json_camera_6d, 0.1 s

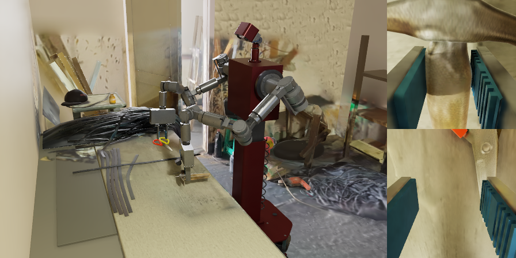R -184 46 2123, -4 97 23, 94 -4 34, 39. L -28 221 1695, 3 94 35, -18 -34 92, 25. Camera 842, 0 -94 -34
{"right": {"position": [-0.184, 0.046, 2.123], "rotation": [-0.342, -0.233, 0.910, 0.939, -0.042, 0.342], "gripper": 0.039}, "left": {"position": [-0.028, 0.221, 1.695], "rotation": [-0.983, 0.093, -0.158, -0.181, -0.338, 0.924], "gripper": 0.025}}

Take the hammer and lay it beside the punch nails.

{"right": {"position": [-0.198, 0.039, 2.186], "rotation": [-0.409, -0.287, 0.866, 0.912, -0.108, 0.395], "gripper": 0.038}, "left": {"position": [-0.028, 0.221, 1.695], "rotation": [-0.983, 0.093, -0.159, -0.181, -0.338, 0.924], "gripper": 0.000}}
